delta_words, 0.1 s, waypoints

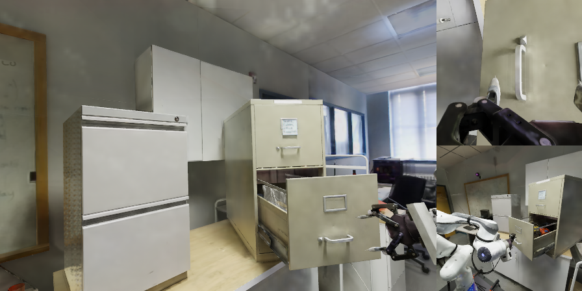R 440 275 675, -63 35 70, -6 -91 40, 89. Camera 533, 0 -2 100, 100 3 0

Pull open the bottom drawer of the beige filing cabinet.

R left 6 down 6 near 6 tipnear 1 ccw 1
